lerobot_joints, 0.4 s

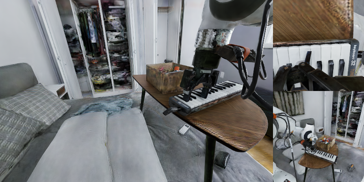R joints 10 -18 5 -145 11 129 1, 411 141 55, -2 14 -99, -13 98 14, 87. Camera 129 445 258, 87 -27 -41, -31 -95 -4
{"j1.pos": 10.4, "j2.pos": -18.0, "j3.pos": 4.5, "j4.pos": -144.8, "j5.pos": 11.5, "j6.pos": 128.7, "j7.pos": 0.9, "grip.pos": 99}

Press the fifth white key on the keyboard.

{"j1.pos": 10.5, "j2.pos": -17.7, "j3.pos": 4.3, "j4.pos": -146.8, "j5.pos": 11.8, "j6.pos": 131.1, "j7.pos": 0.4, "grip.pos": 100}
